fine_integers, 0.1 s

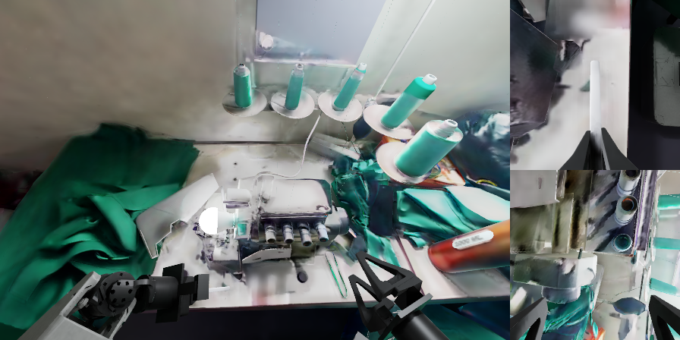R 474 -99 208, 85 35 -39, 37 11 92, 82. L 455 225 49, 4 -57 -82, -100 -7 0, 8. Camera 426 116 619, 56 -5 -83, -2 -100 4
47412,-9920,20836,12646,18185,12376,8187,45482,22505,4903,19469,-18157,6165,842

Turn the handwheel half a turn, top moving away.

47673,-12312,18685,14418,17909,13738,8973,45504,22526,4918,19467,-18160,6163,0
